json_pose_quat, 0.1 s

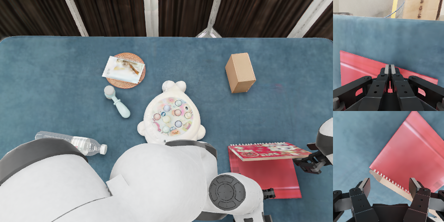R 385 -415 123, 15 17 -97, -69 72 2, 60. L 266 -296 25, 2 -50 -86, -16 85 -50, 1. Camera 228 -3 815, 37 0 -93, 4 -100 2
{"right": {"position": [0.385, -0.415, 0.123], "rotation": [0.102, -0.368, 0.923, 0.053], "gripper": 0.060}, "left": {"position": [0.266, -0.296, 0.025], "rotation": [0.011, 0.081, -0.962, 0.261], "gripper": 0.001}}

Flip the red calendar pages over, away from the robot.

{"right": {"position": [0.392, -0.427, 0.125], "rotation": [0.096, -0.378, 0.919, 0.052]}, "left": {"position": [0.260, -0.294, 0.012], "rotation": [0.017, 0.080, -0.964, 0.253], "gripper": 0.000}}
